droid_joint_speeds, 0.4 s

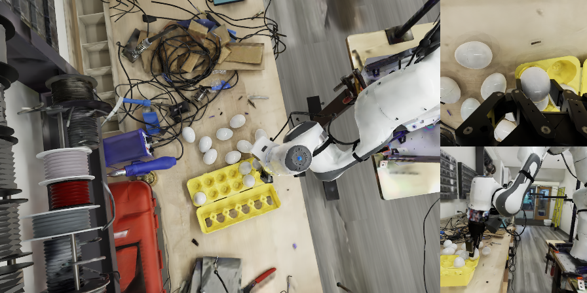R joints 11 24 1 -124 -20 157 32, 588 117 66, 17 -10 -98, 6 99 -9, 44. Camera 749 219 1263, -3 -15 -99, -99 17 0

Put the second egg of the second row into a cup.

[-0.01, 0.01, 0.02, 0.06, 0.02, -0.05, -0.03, 0.65]
